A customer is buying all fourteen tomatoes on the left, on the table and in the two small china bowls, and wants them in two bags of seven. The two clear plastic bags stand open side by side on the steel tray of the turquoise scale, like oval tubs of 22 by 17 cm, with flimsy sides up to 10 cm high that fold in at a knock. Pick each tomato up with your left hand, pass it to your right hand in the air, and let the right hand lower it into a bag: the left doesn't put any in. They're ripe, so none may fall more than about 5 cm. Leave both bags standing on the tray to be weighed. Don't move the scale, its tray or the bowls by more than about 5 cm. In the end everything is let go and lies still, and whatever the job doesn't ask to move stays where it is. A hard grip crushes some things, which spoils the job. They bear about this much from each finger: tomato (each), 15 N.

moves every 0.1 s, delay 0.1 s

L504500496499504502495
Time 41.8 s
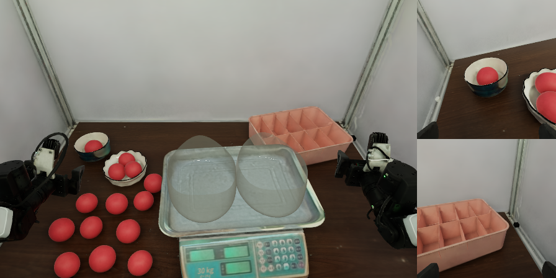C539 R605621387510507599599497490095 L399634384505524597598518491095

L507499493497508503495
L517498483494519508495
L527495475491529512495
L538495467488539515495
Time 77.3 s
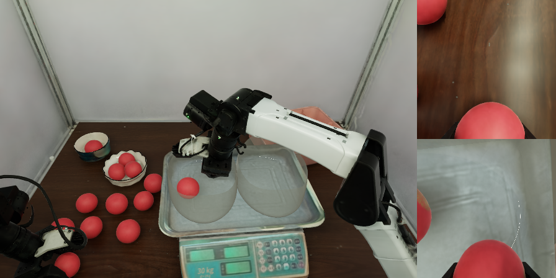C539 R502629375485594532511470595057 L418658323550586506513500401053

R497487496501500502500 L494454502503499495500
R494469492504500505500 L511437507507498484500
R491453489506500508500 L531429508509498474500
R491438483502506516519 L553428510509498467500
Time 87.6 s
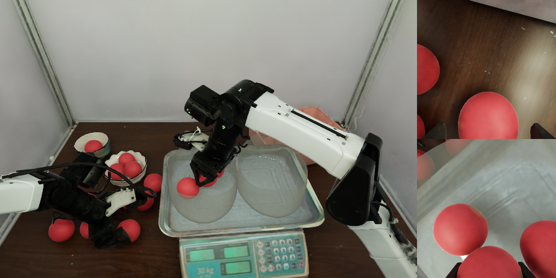C539 R497627362470595504551513585049 L448654345547587518537500407080

R507508489497500494500 L501518500
R507506490497500495500 L498515498
R507506490497500495500 L497513497499499502495
R506506490497500495500 L496513496498499502495
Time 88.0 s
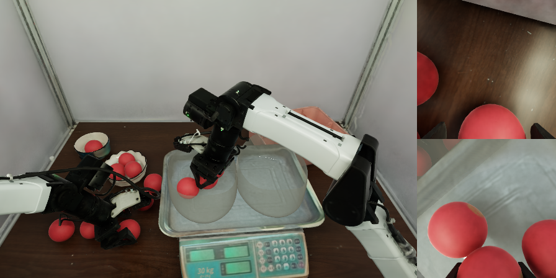C539 R497628362472596503551512585049 L450656347547586520537501407079

R506506490497500495500 L495513494498500502495
R506506491497500496500 L494513493497500502495
R505505492498500496500 L494512492497500502495
R504504495498500497500 L495512493497500502495
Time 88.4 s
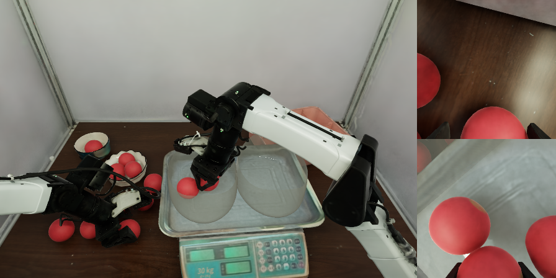C539 R498628360474597502551512585049 L450656347548585521538502407072

R504503497 L495511494497500502495
R503503499 L497507497499500502495
R501502500 L498502499500500501495
L499500501501500501495
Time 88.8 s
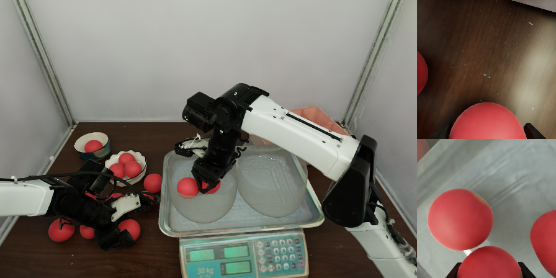C539 R499629359476597500551513585049 L449659345546587518538500407066

L499499501501500500495
L499499501501500500495
L500499500500500500495
L500499500500500500495
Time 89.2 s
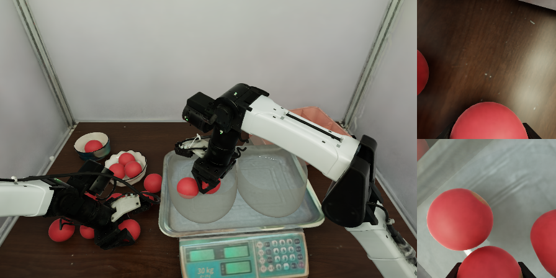C539 R499629359476597500551513585049 L449659345546587519538500407059

hold
hold
hold
hold
R499500501501500501508 L498492499
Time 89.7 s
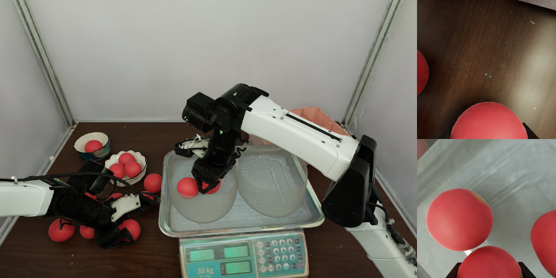C539 R499629359477597500551513585049 L449659345546587519538500407057

R499500501501500501508 L496485498
R499494503502500502507 L495466497502500497500
R498484504503500505500 L495448499504501493500
R496465507507500510500 L508425502511504480500
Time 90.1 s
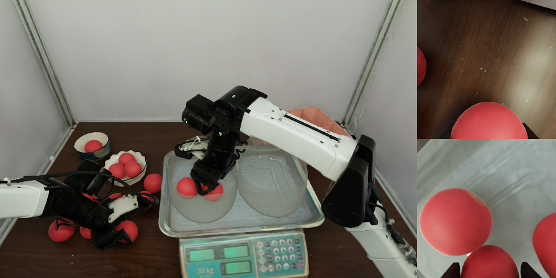C539 R499631359477597500552513585056 L448656343545587519538500407057

R494448509510500514500 L522411502516507469500
R491425505510504524523 L537407497517510463500
R490405500509508533523 L548404495517511461500
R487407490500516539515 L556405497516511463500
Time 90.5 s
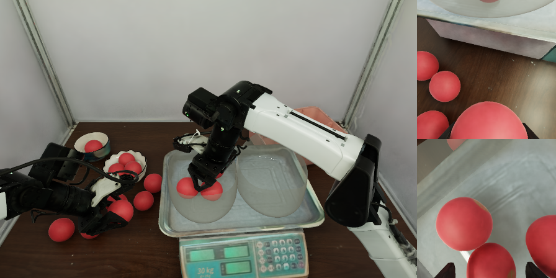C539 R497624360469595504551513585072 L450635345564571531537507407057

R485420484491521542500 L561403499516510464500
R480445482481525542500 L556410501515508469500
R475463482475526541500 L549417503513505473500
R472469482472526541500 L536431505511503478500
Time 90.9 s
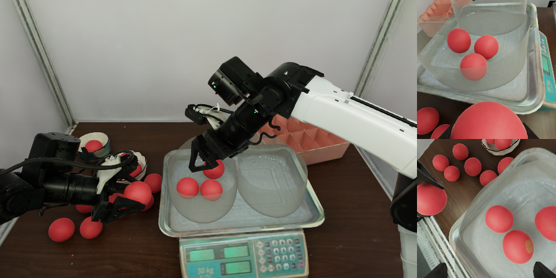C539 R495604354442581507560536572080 L466616343582548531531509405057

R470465482472526542500 L528443506509502483500
R470459481474525542500 L518459507507500488500
R470456480475523541500 L512468507506500491500
R470457481479519538500 L508473506505499492500
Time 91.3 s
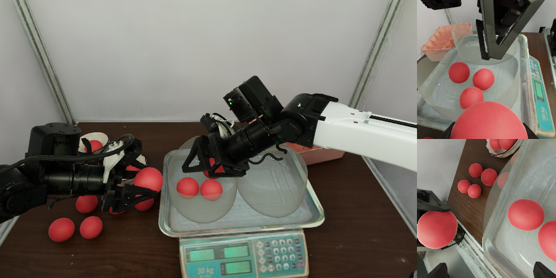C539 R492605349423564508561569538080 L472606343588537531530509405057

R472460484481517534500 L507474506505500493500
R474465490486514528500 L507475506505500494500
R475469494489512524500 L506476505506500494500
R474474499494508519500 L506478505505500494500
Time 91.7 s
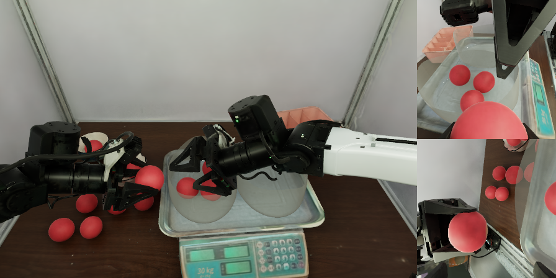C539 R485602343412546510547587513080 L473604344588535532530509405057

R474480503498506514500 L504484503504500496500
R471488506500503510500 L503491501502500498500
R469497507501502506500 L501497500
R468495507502501506495
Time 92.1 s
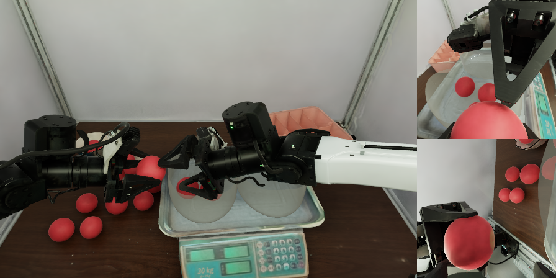C539 R478601343409538513539592506080 L474599345589530534532512406057

R468493506503501506495 L501500498
R474495504503501504495 L501500497
R479498503502501503495 L501499497
R487496503502501502495 L501499497
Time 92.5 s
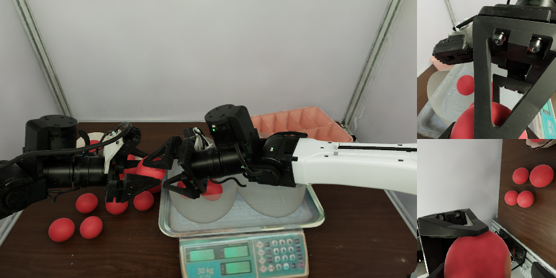C539 R470601344407535513536593507074 L474600345589531535532512406057

R492495502502501502495 L501499497
R494496502502501501495 L501499498
R495496502502501501495
R496496503502501501495
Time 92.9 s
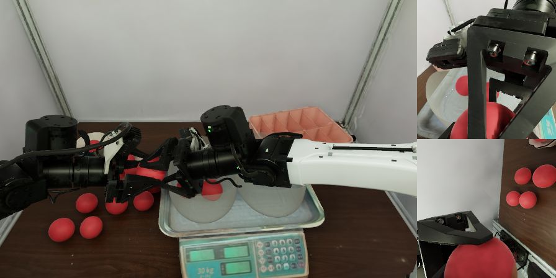C539 R469601344407534513536593507068 L474600345589530534532512406057

R496497503502501501495
R497498503501501501495
R498498502501501501495
R499499502501501500495
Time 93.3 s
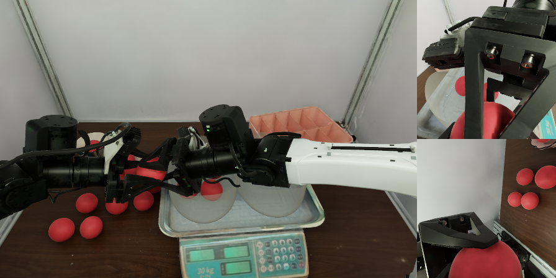C539 R468600345407534514535593507062 L474600345589530533531512406057

R499499502501501500495
R500500502500500500495
R501501501500500500495
R501501501500500500495
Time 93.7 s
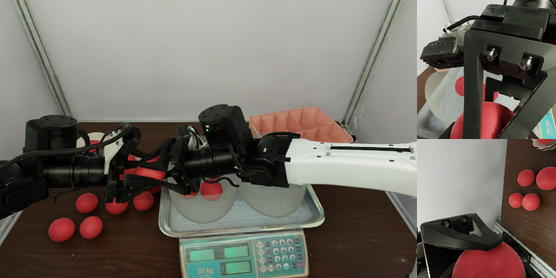C539 R467600345407533514534594508056 L474600345589530533531512406057

hold
hold
hold
L500500500500500500519
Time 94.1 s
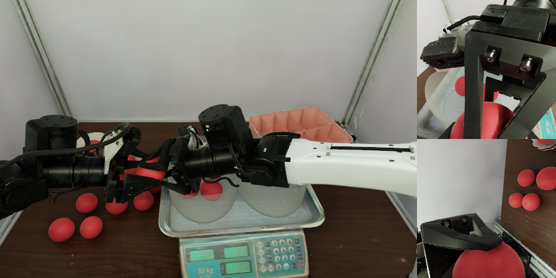C539 R467600345407533514534594508054 L474600345589530533531512406057

L500500500500500500519
L499501500500500500514
R500494498 L497506501
R501491497 L496508502498498502500
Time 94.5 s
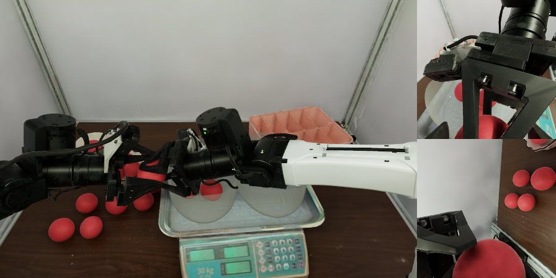C539 R467602345408536515537593507054 L475597344591527532530513405075

R501491497 L497508502497498503500
R509488497 L489507499497498503500
R518485496502499501500 L482504497497498503500
R528485504511492495500 L462506495497498504500
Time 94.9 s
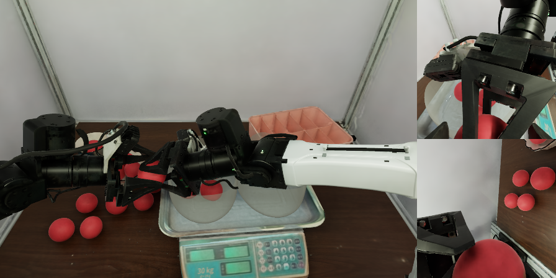C539 R468603345408536515537593506054 L475597344591527532530513405075

R535481513520486489500 L446510493496499506500
R534485525529479483500 L433530495493501511500
R529490531534475478500 L431549495489504516500
R522496527536470475500 L433564494485508520500
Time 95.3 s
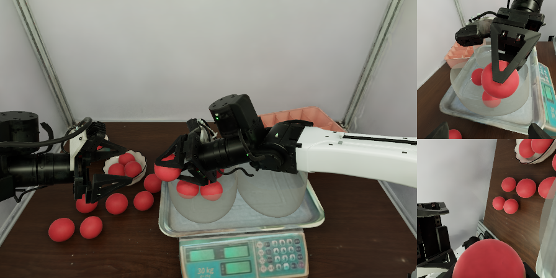C539 R476600351411544514546586524054 L457597346586530540537517408075

R517513524536468471500 L436568491483510521500
R518529521533469467500 L439570486482512522500
R522532521532470466500 L442569481482512523500
R522526518528474470500 L449566478483512524500
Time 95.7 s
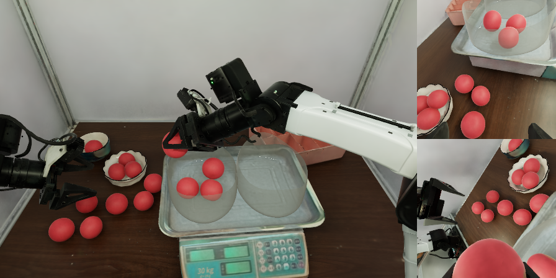C539 R479598362419558511551559563054 L433616351576554535535511407075

R522519516525477474500 L452564481484511527500
R520515511518483480500 L461559483484510528500
R517512507513487484500 L467554486485507527500
R515511503507492489500 L476540487487505522500
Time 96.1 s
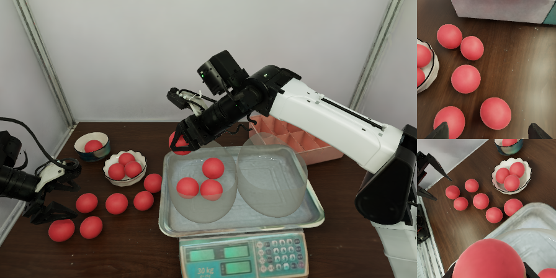C539 R482601367430571512546531583054 L420633349563575522526506404075

R511507502504495493500 L483530488489503517500
R508505501502497496500 L491521488491502510500
R506503502501498497500 L495515488492501506500
R505502501 L498511487492501503500
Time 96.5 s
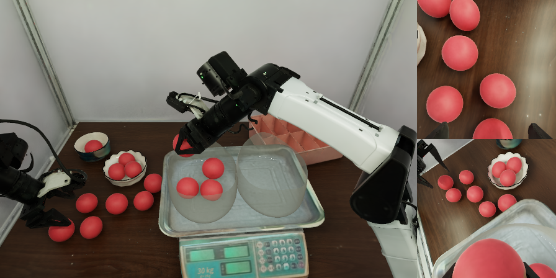C539 R484603368434574512543524587054 L414640349551585517522506403075

R505502501 L500510487492501501500
R504501502 L501509486492501500500
R502500502 L502509486492501500500
L502508487492501500500
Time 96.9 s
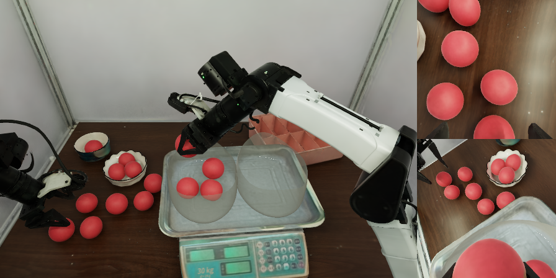C539 R485604368435575512543523587054 L414641349549586516522506403075

L503506487493501499500
L502505490495500499500
L501503492497500499500
L501501496
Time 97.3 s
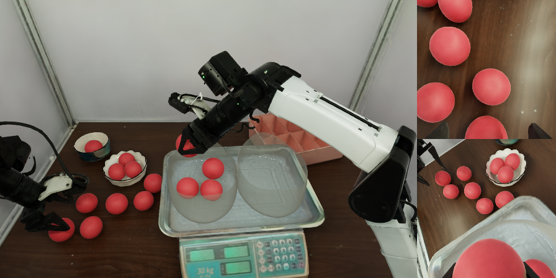C539 R485604368436576512543523587054 L414643347549586511522501402075

L500499500
L500498501
L500498502
L500498502
L500498502
L500498502
L500498502
L500498502
L500499502
L500499502
L500499501
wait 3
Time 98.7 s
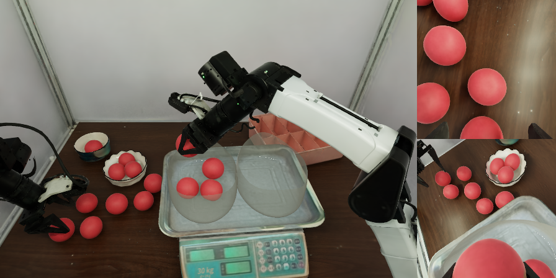C539 R485604368436576512543523587054 L414643346549586510521499402075

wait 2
R498508500498500499500 L504505501
R497516500497500497500 L508511503
R495533502495500494500 L513520504
R494548502493500491500 L517527505
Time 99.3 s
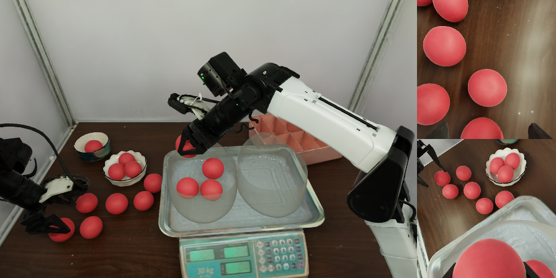C539 R485606369436576511543523587054 L415644346549586510521500402075

R493553503493500490500 L517529507
R493550503494500491500 L515529509
R493539503497500494500 L513526510
R493528502499500497500 L511524510
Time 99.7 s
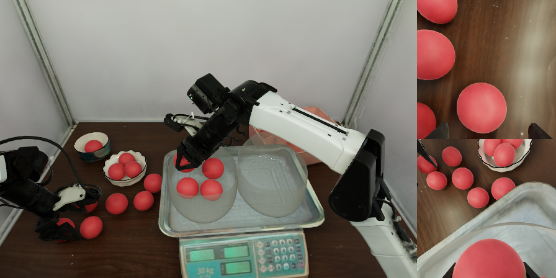C539 R483622370443582506545526585054 L420651346550586509519499402075

R494517502 L509520509
R494515501 L507518508
R497516499 L505513506
R498514498 L504511505
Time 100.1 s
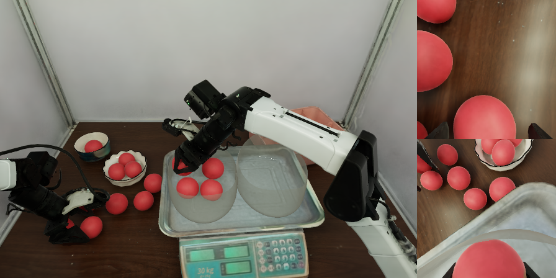C539 R481624372443582506545525586054 L423656347550586510520500402075

R499515497499500497500 L503508503500499501495
R499514497499500497500 L503508502499499501495
R500514497499500497500 L502508500498499501495
R500513497499500497500 L501508500498499501495
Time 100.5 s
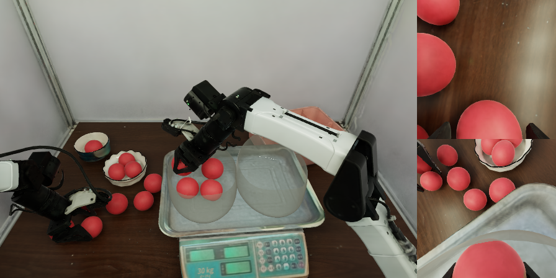C539 R481625372443582506545525586054 L423656348550586512521501402071

R500512497499500497500 L500508500498499501495
R500509497 L500507500499500501495
R500505498 L500506500499500501495
R501503498 L500504500500500501495
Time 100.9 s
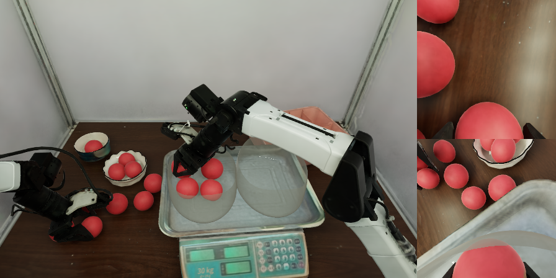C539 R480627372444583506545525586054 L424658348550586511521500402065

R501502498 L500502500500500501495
R501502498 L499501500500500501495
R501502498 L499500500500500500495
R501502498 L499500500500500500495
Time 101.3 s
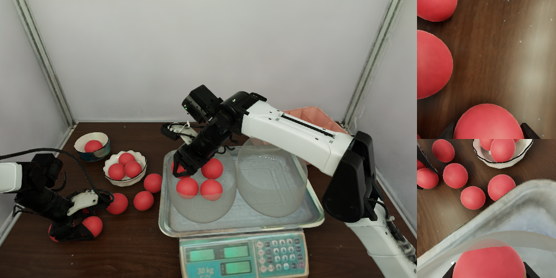C539 R480628372444583506546524586054 L424658348549586511521500402058

R501501498 L500500500500500500495
R501501498 L500500499500500500495
R501501498
R502501498
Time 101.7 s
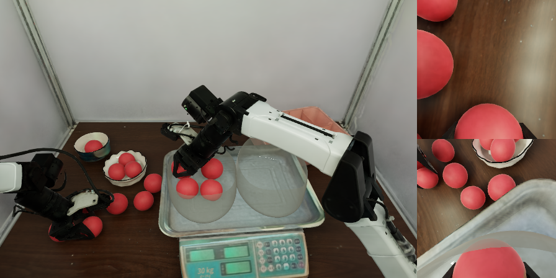C539 R480628372444583506546524586054 L424658348549586511521500402053

R501500498
R501500498
R501500498
hold
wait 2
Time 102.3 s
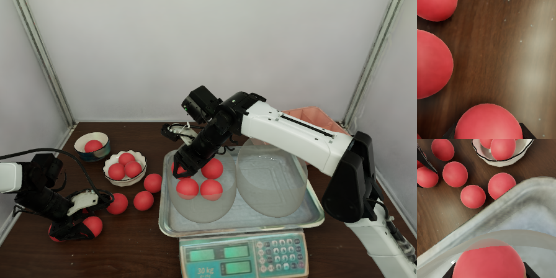C539 R481628371445583506546525585054 L424658348549586511521500402053

hold
R500499502
R499498502
R499498502
R499498502500500501509 L498492499
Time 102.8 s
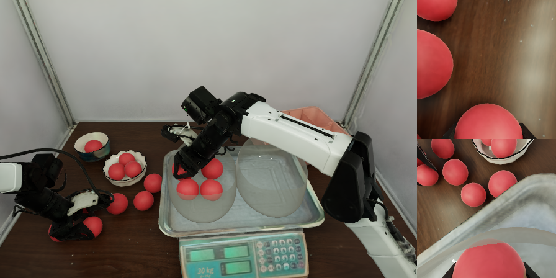C539 R481628371446584505546525585054 L424658348549586511521500402053

R499498502500500501509 L496485499
R502492501501500501507 L496466498501500496500
R504486500 L496447500504499492500
R509470497501500503500 L515426504511499480500
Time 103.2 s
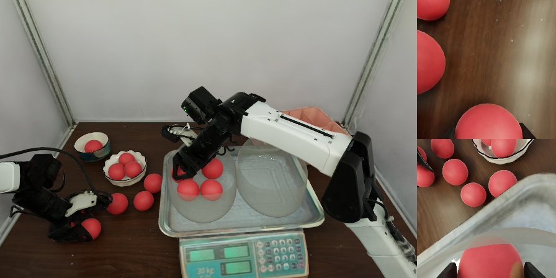C539 R481629371446584505546525585062 L423656346549587509522498402053

R514455494502500504500 L536413503515499469500
R514433490503503512500 L559412497515501463500
R514411486503506521500 L572411495513501461500
R511408478497513529517 L581414496512501463500
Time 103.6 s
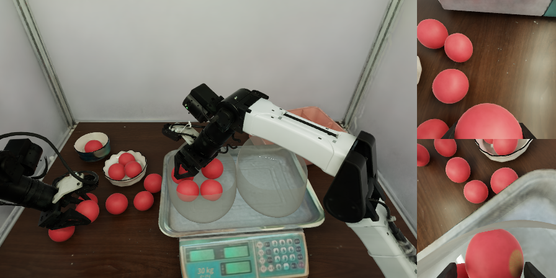C539 R483624368445583504546527585062 L430636346564574522525508403053

R505415475490519533517 L582416499511499464500
R498438474482522533511 L580424501509498468500
R493457476476524532500 L577428504507497471500
R489471474472524530500 L566435510506495476500
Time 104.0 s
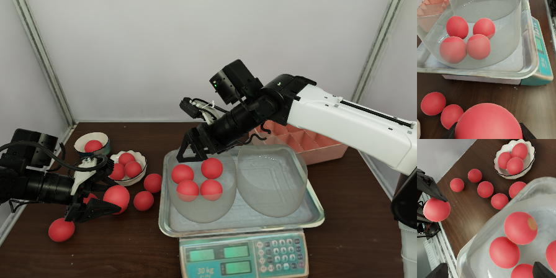C539 R488603360427568507551547572078 L455617342583551525523511403053

R489472472470524530500 L556442514507492479500
R488465473471523530500 L539451518507491484500
R490462475473523530500 L529456519508492486500
R490462480477521528500 L517462519508493489500
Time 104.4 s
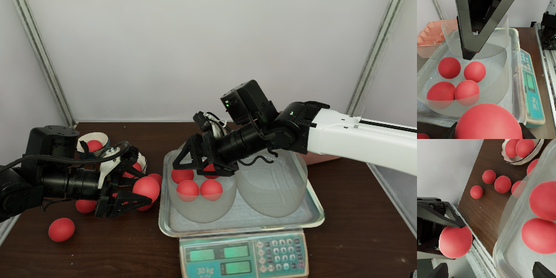C539 R486604350417556506553574541078 L471608340588540526525507403053

R490468484479519525500 L511464517509495490500
R487473493484516521500 L507465514509496491500
R486478498487515518500 L507466512509498492500
R482484504493511513500 L507468510509499493500
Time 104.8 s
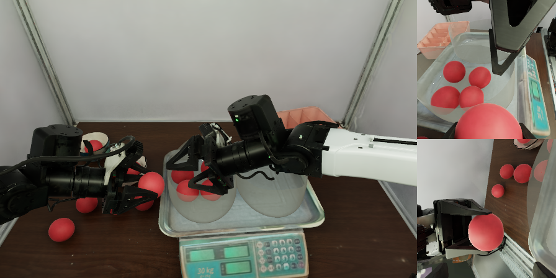C539 R483600342410542508543589515078 L473607342588538529529506405053

R479489507497509510500 L507468509509499493500
R476495510501506507495 L506470508509499493500
R473500513502505505495 L505478506507500494500
R472495513503505505495 L503487504505500497500
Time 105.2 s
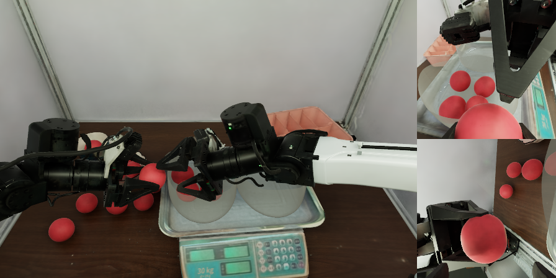C539 R477602342408539510539592506076 L474602344589533532531510405053

R472489513504504506495 L501494502
R478490511504504505495 L501495500
R483493510504504505495 L500497500
R491492509504504504495
